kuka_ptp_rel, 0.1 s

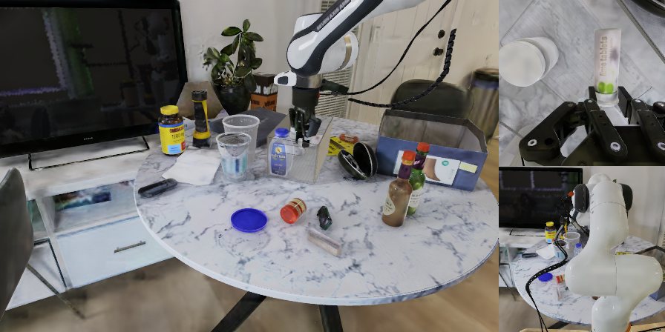R joints -7 52 1 -78 -2 132 -80, 725 -83 92, -1 -3 -100, -96 27 1, 32. Camera 152 596 460, 69 -56 -46, -63 -77 1

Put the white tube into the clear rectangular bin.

PTP_REL {A1 0.08, A2 1.32, A3 -0.06, A4 0.58, A5 -0.06, A6 0.83, A7 0.10}
GRIP(0.0)
